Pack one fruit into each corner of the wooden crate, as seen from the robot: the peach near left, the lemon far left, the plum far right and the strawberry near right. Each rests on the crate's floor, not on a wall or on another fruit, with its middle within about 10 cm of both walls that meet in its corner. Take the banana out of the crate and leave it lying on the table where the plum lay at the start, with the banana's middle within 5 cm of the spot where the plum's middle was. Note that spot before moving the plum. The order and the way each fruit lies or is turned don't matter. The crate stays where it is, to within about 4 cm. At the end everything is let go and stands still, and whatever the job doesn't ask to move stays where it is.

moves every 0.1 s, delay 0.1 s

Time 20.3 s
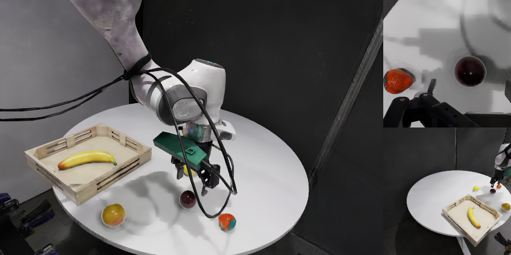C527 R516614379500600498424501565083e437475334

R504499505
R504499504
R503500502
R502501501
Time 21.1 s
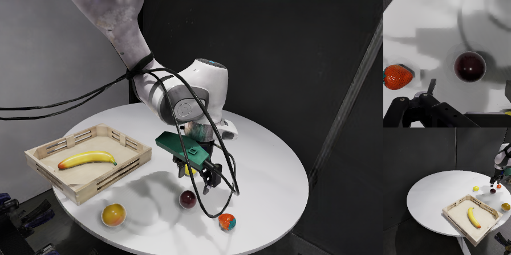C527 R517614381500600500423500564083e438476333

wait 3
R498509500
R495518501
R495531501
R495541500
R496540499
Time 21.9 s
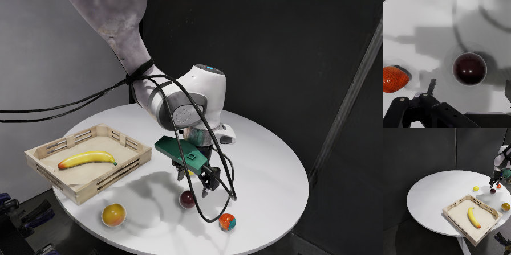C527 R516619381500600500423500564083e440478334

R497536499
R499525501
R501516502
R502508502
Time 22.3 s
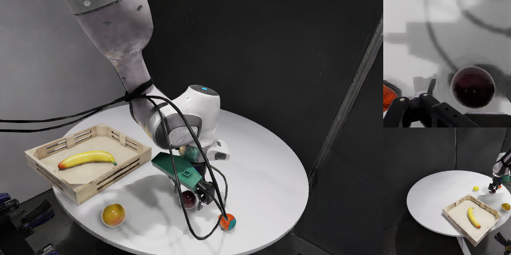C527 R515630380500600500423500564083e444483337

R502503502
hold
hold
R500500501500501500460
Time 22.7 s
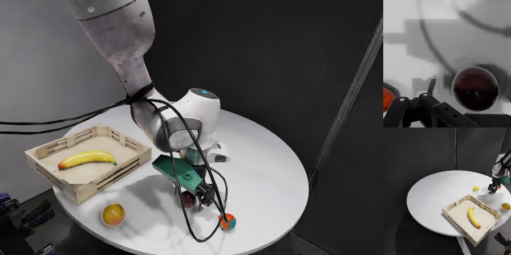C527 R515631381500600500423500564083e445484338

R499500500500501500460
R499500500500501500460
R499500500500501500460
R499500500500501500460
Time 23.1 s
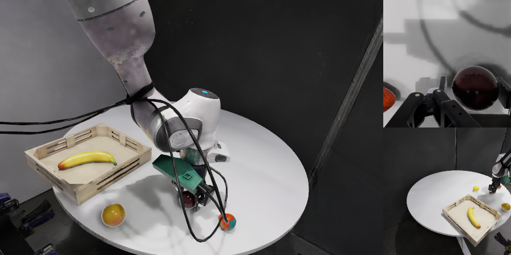C527 R516631381500600501423500564057e445484338

R499501500500501500460
R499501500500501500460
R499490500500500500460
R499480500
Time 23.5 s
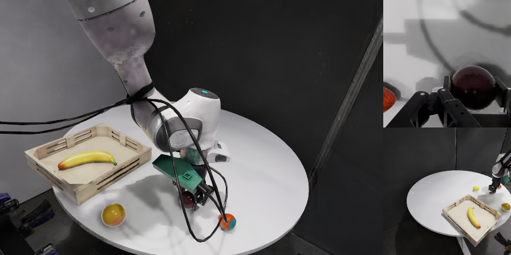C527 R516631381500600501423500564053e445484337

R497458502
R494438503
R479426511
R464422518
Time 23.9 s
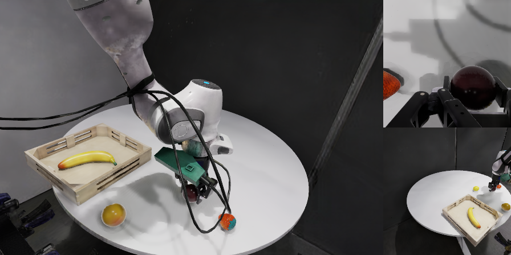C527 R517623383502600502423500564053e442481336

R444436530
R430451538497500502490
R421471542497500502490
R420484543497500501490
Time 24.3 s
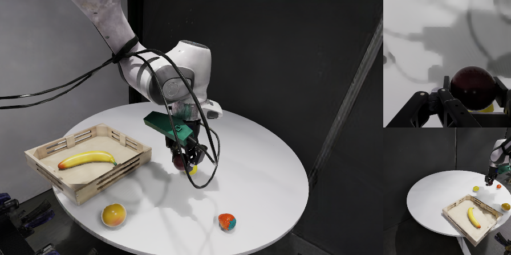C527 R505606397501600503424499565052e431472335

R423491542496500501490
R428493541496500500490
R432495541496499499490
R434496541497499499490
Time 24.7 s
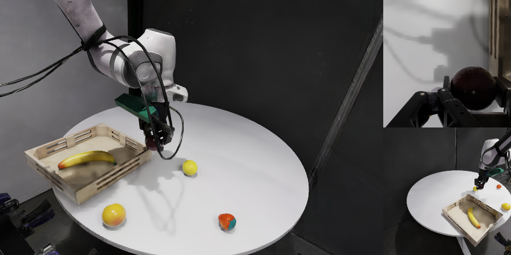C527 R481605415499600503424497565052e423469340

R440505538497499498490
R445513536497500498490
R462530526497500498490
R478544519498500498490
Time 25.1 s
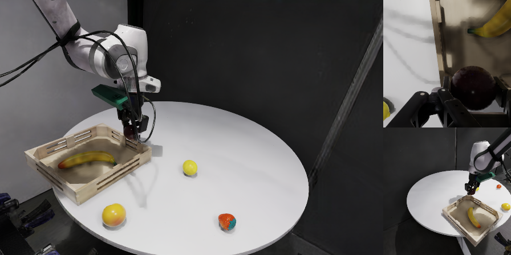C527 R460606429499600502424497565052e418470345

R496552510
R506554504
R510546501
R511537501498499497490
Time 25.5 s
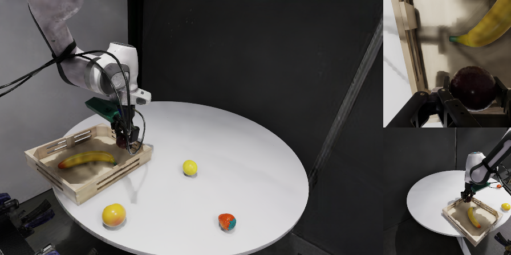C527 R455621432498600502424497565052e420477352

R509524502498499497490
R508516503499499497490
R507507503499498497490
R507502501499498497490
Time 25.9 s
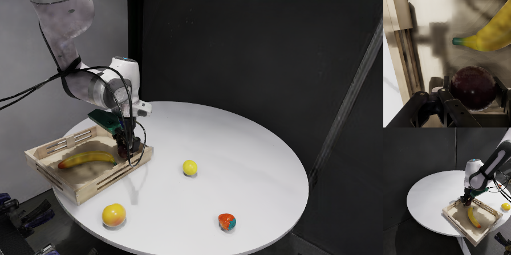C527 R455629432498600501425498566052e423482357

R507500500499498497490
R506500499499498497490
R506500499499498497490
R506500499498498497490
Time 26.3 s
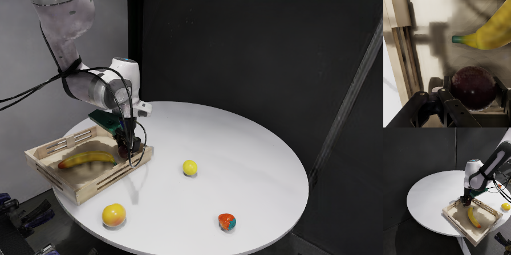C527 R456630433498600502424498565052e423482357

R505501499499499498526
R503501499499500499526
R501501499499500500526
R501500499499500500519
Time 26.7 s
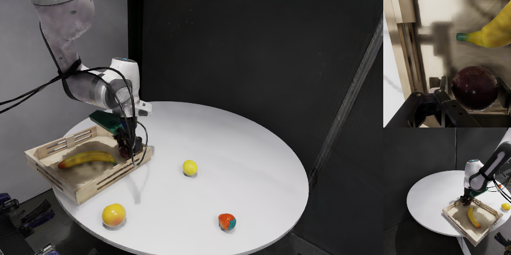C527 R457630433500600501423500564064e423483357

R500500499499500500510
hold
hold
hold
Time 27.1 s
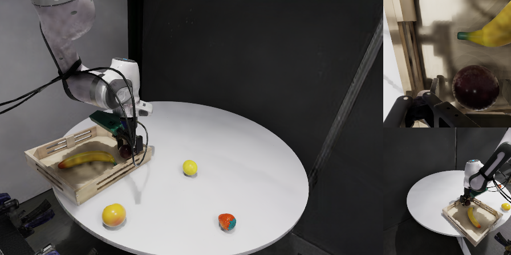C527 R457630433501600501423500564078e423483358

hold
R500490499
R500481499
R500462499
R500445498
R510437494
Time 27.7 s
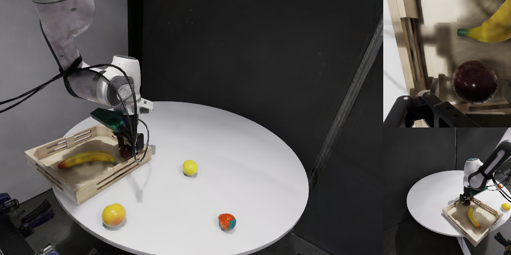C527 R458628433501600500423501564078e423482357

R520435490501501501500
R540446483501502502505
R556459479501501502505
R568475477501501503500
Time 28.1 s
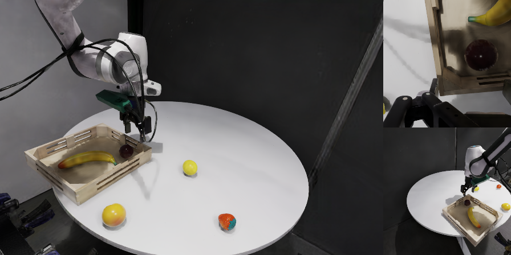C527 R467610432503600499425503566081e421475350

R574487478501501503500
R575497482502501504500
R575504486502501504500
R569512491502501504500
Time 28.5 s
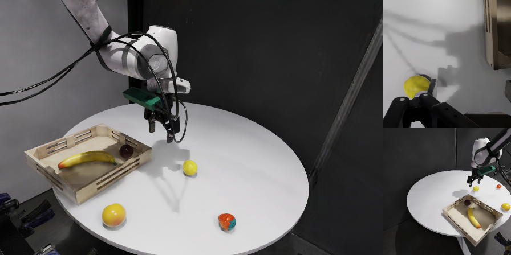C527 R488604424504600498427504568083e426474346

R565517494502501504500
R550523499502500504500
R539527502503500503500
R522525506503500503500
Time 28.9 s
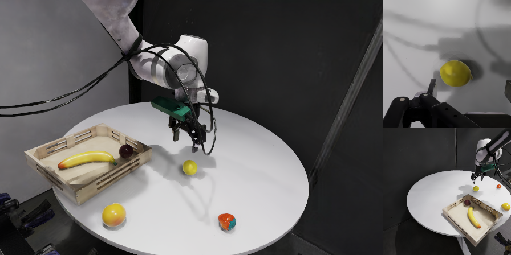C527 R511608418503600498429504571083e436483347

R511521508503500503500
R504512509503499503500
R501505509503499503500
R500500507503499502500
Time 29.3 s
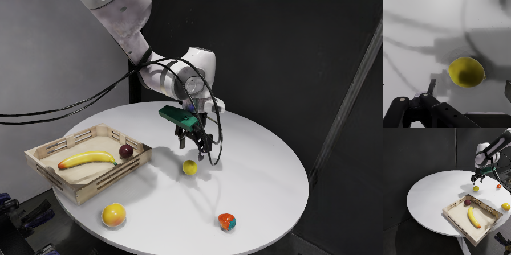C527 R515614418502600497430504571083e440488349

R498499506503499502500
R497499505503499503500
R497500505503499503500
R498500504503499502500
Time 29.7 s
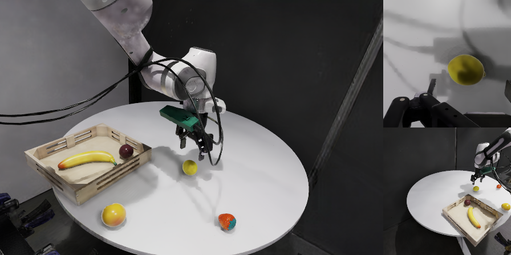C527 R516614419502600498430503572083e441489349

R498500502
hold
hold
hold
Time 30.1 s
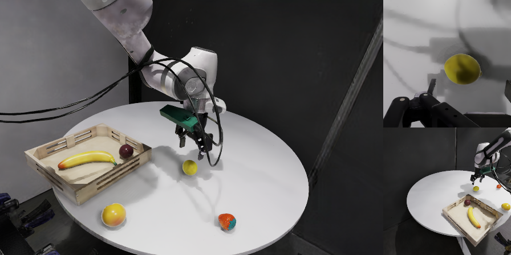C527 R515614420501600500430500571083e441489349

hold
hold
hold
hold
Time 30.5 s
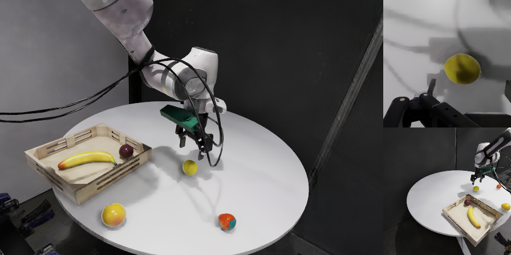C527 R515614420500600500430500571083e441489349

hold
R503510498
R506519495
R506532496
R506541497
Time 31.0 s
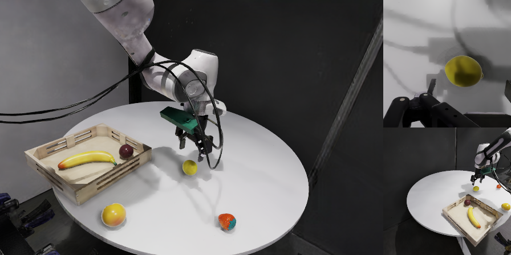C527 R515616419500600500430500571083e442490349

R505540500
R505535502
R506524504
R507516505
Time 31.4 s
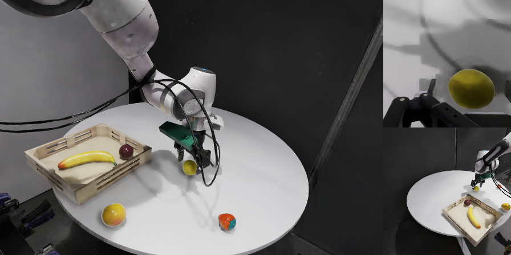C527 R515628418499600500430499571083e445495351

R508507505
R507502505
R507500504
R506499503
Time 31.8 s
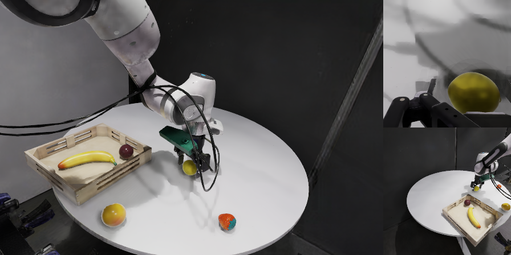C527 R515631418499600500430499571083e446498351

R506500503500499499460
R505501503500499499460
R505501502499499499460
R503502501499500499460
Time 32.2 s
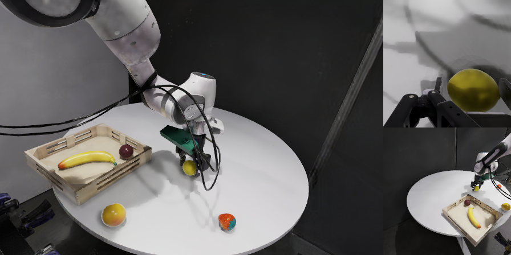C527 R516631419500600501430499571067e446498351

R502502500499500499460
R501502499499500499460
R500502498499500500460
R500502498
